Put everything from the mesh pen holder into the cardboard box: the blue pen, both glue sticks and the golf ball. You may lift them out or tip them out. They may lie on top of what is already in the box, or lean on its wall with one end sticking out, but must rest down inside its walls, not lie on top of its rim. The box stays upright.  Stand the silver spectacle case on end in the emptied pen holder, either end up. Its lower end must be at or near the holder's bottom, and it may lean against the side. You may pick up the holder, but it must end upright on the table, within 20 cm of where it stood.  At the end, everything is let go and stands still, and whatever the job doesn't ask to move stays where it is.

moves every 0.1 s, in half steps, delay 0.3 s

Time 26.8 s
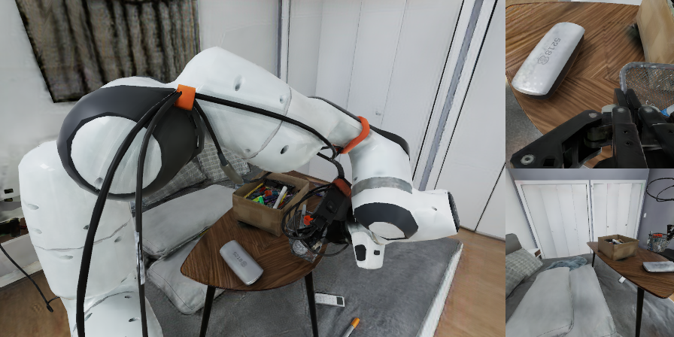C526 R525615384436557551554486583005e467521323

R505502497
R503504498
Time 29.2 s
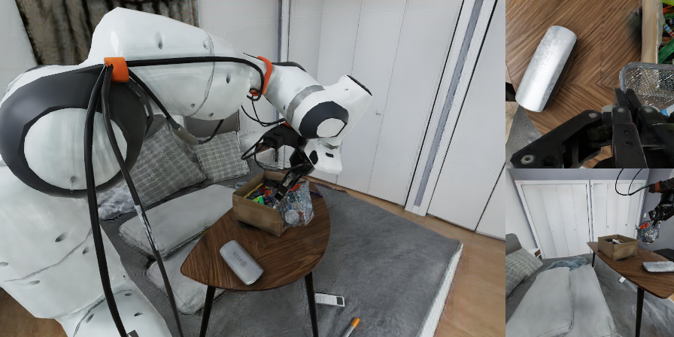C526 R515598404460590517549505587005e450517318

R480498596462504455495
R480518598461502458495
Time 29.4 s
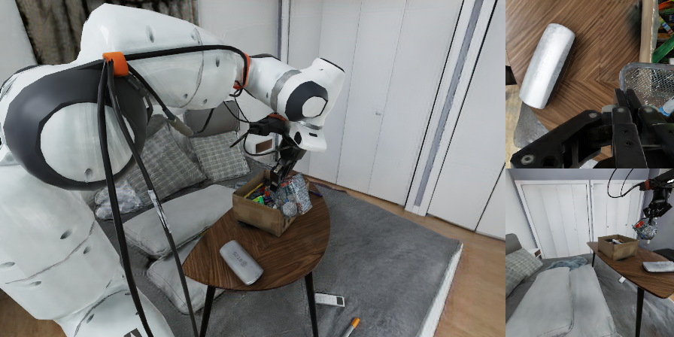C526 R511594410472596505550510586005e449517320

R477530598460502459495
R479536594460502459495
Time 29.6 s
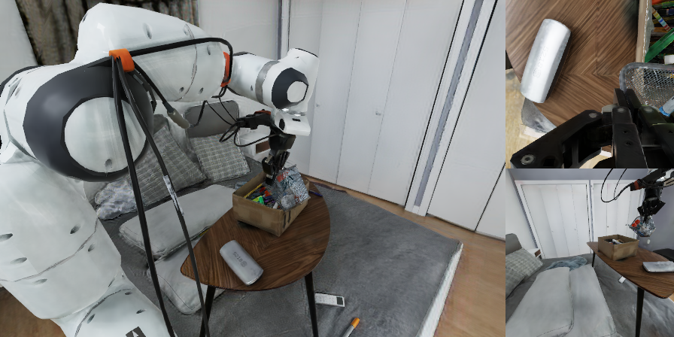C526 R508593416483598495552513584005e449518324

R479538589460502459495
R483534577461500458495
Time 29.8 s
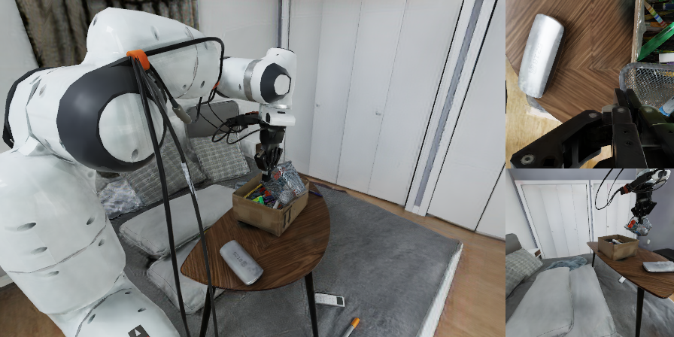C526 R506594422493599485554516583005e451519329

R485530566461500458495
R488522555461500458495
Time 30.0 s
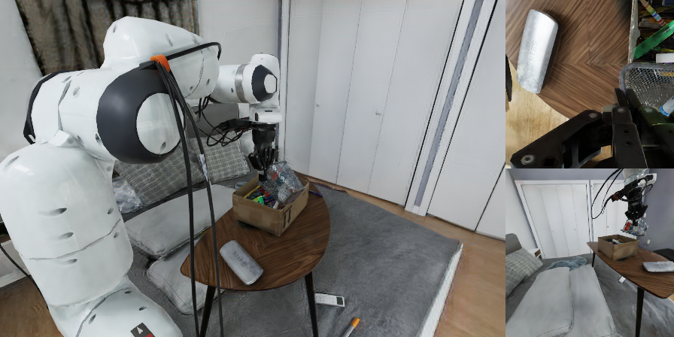C526 R504598427502597474555520581005e453521337

R488518548463500460495
R487510544467500464494
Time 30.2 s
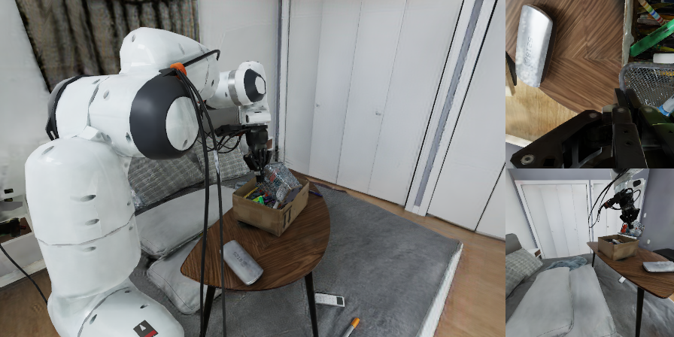C526 R503601430512592464557524578005e455524344

R486504542471498466495
R487498539474498467495
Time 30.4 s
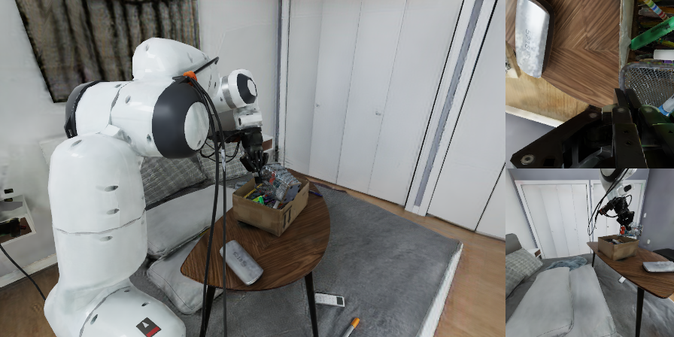C526 R502602431518588456559526576005e456526349

R484494539475498468495
R483492537475498468495
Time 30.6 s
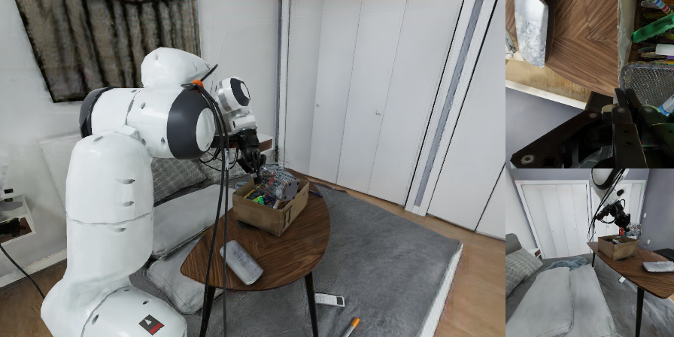C526 R502604433527580446562528573005e457530357

R481494538476498470495
R483496537477496472495
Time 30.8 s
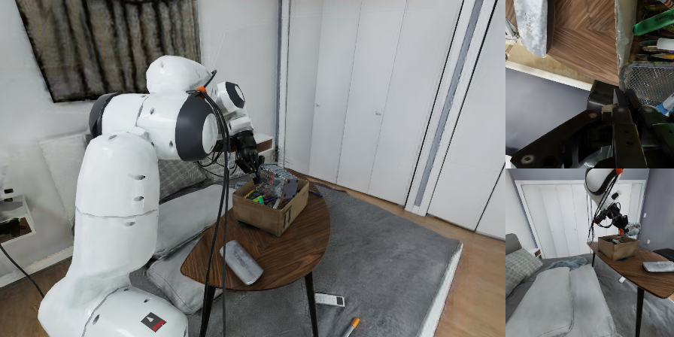C526 R501604434532574440564529571005e456534362

R483498537478496473495
R487498535478496473495
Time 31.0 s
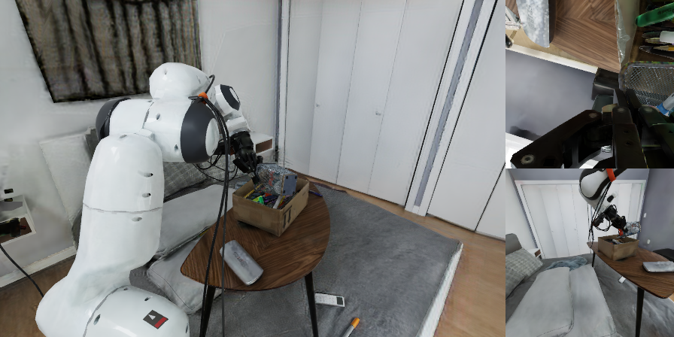C526 R500603434537567435566530569005e456537367

R485496533478496473495
R494492525482496476494
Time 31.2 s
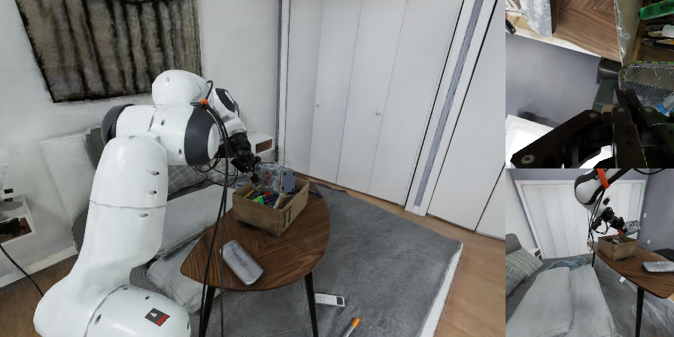C526 R500603435541560431568531567005e455541371

R501488516487496480494
R505486511493496485494
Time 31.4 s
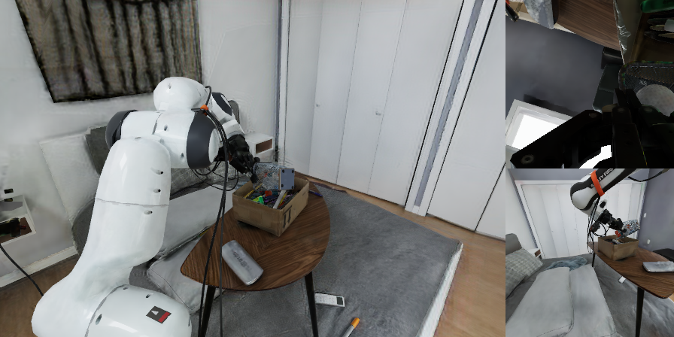C526 R499603436543555428569531565005e454544374

R504486507496496490495
R504486507497494492494
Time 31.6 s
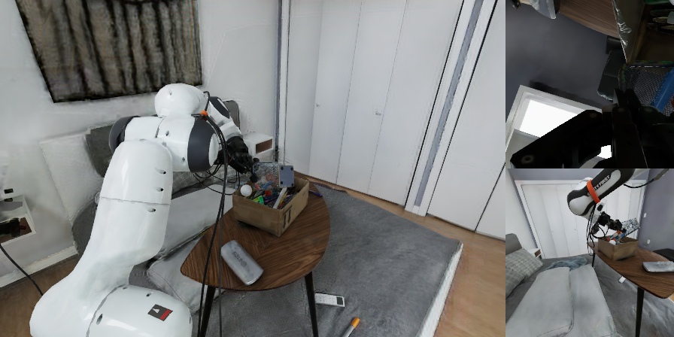C526 R500603436547547425571530563005e453547377

R503488505498494494494
R503490505497492495494
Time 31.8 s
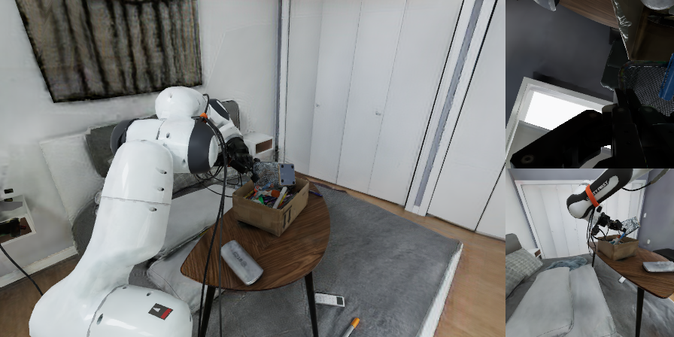C526 R501602435547544423573530562005e453548378

R504490502498492497495
R500494504498490497495
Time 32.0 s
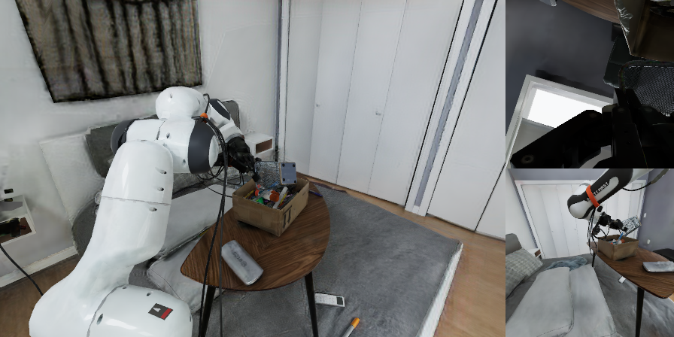C526 R502601435547543423574529561005e453548378

R497496507499490498495
R495496508499490498495
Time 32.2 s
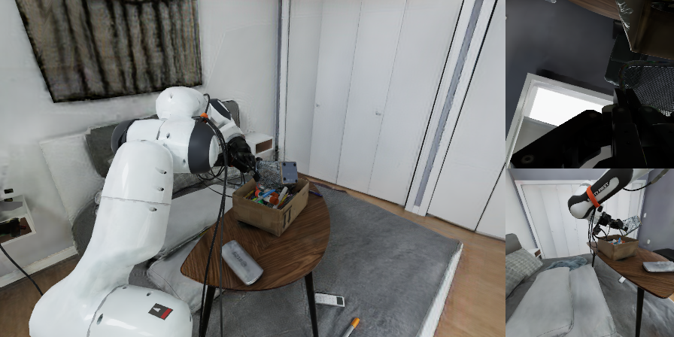C526 R502601434547542422574529561005e453548378

R495496508499490498495
R495496508499490498495
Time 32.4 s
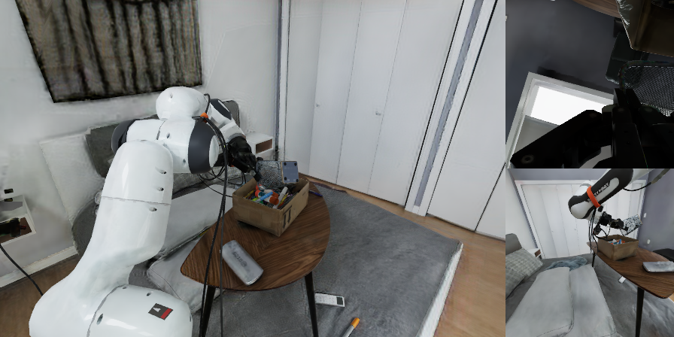C526 R503600434547542422574529560005e453548378

R494498509499490498495
R493498507500490500495
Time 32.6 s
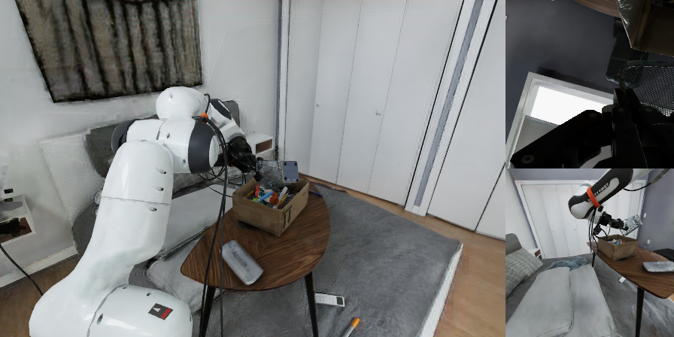C526 R503600434547542422574529560005e453548378

R496498505500492500494
R500498504501494502495
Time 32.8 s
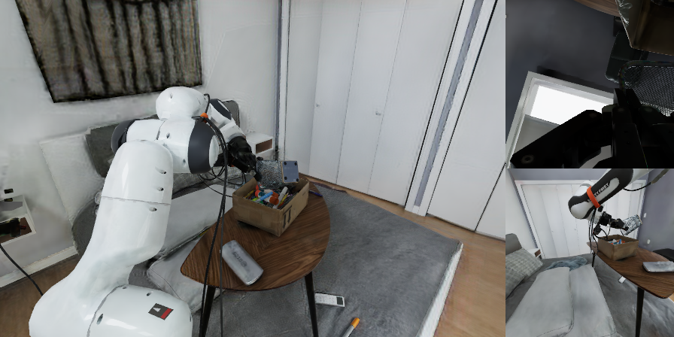C526 R503600434548541422574528561005e453548378

R507500503
R508502502
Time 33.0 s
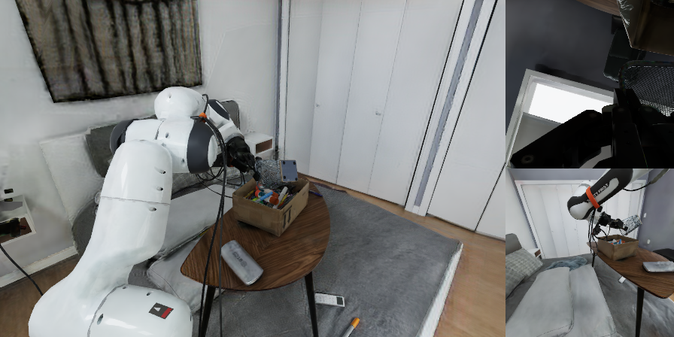C526 R501600435550540423573528562005e452548378

R506502501
hold
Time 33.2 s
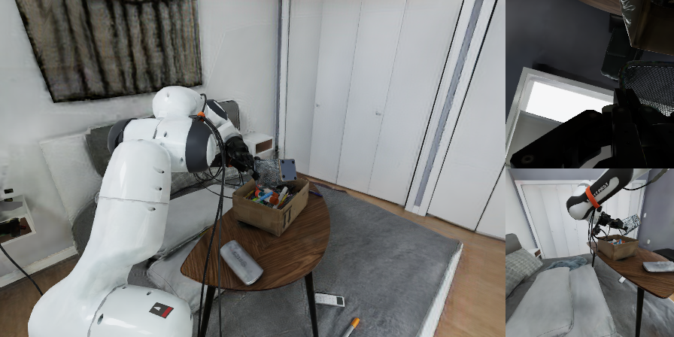C526 R501599435550541424572529563005e451547378

hold
hold
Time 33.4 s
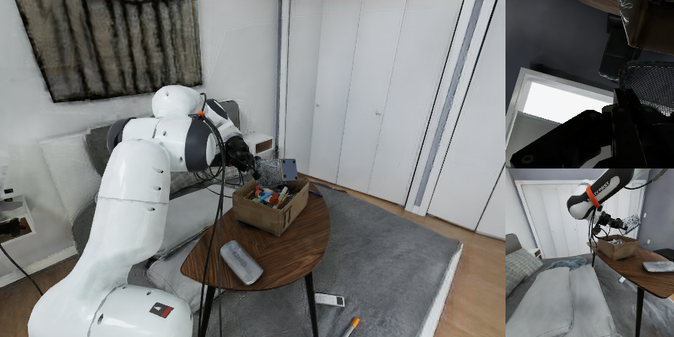C526 R502599435551541424572528563005e451547377

hold
hold
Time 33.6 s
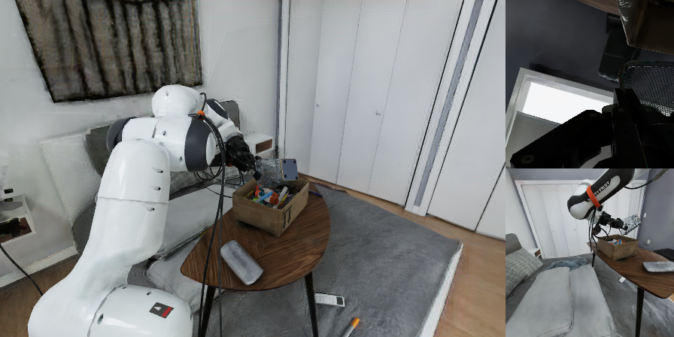C526 R502599435551541424572528564005e452547377

hold
R504504491509502506495
R507506481517502513495
R513506465530504521495
R514504451539506527495
R513500439544508529495
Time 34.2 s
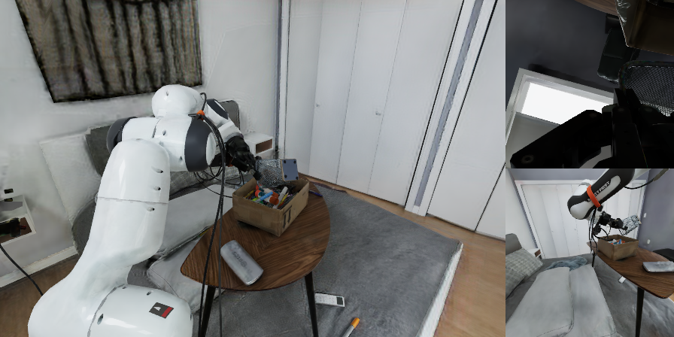C526 R503600435551543426571528565005e452546376

R510500434547510529495
R506502432547510529495
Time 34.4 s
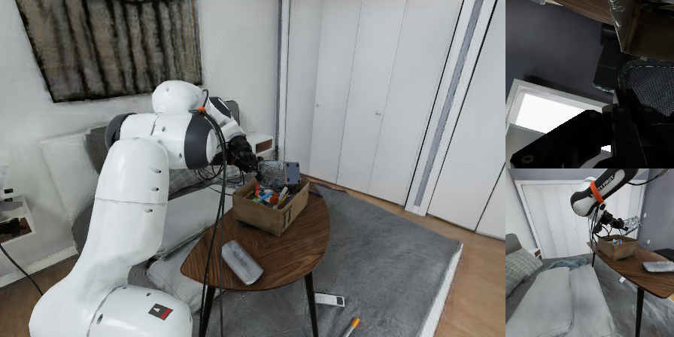C526 R505601434547552429569528567005e454541371

R504508431547508529495
R503510434547508529495
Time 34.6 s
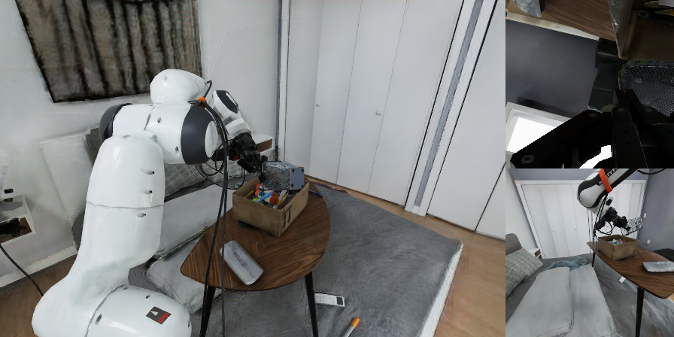C526 R507601432543561433568526568005e455536366

R503512434545506530495
R505512437545506530495
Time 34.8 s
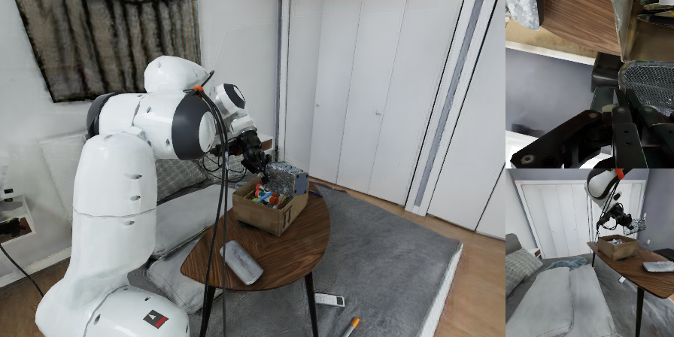C526 R509601427535574442568522570005e455529355

R506512439545506530495
R507512444546506532495
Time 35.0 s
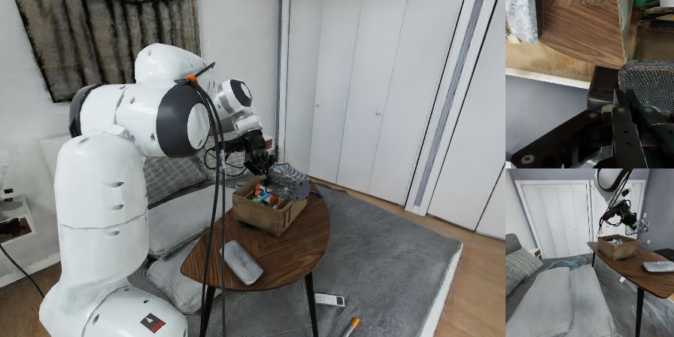C526 R511601423529582451568519571005e455524346

R504514447546506532495
R502514451546506532495
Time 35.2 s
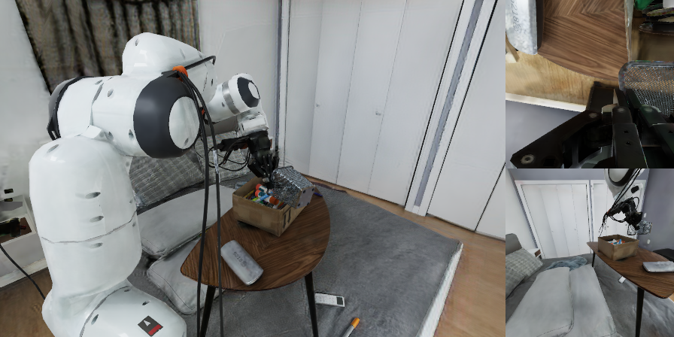C526 R512602419522589460567516572005e453521338

R503514456546506532495
R501514461546506532495
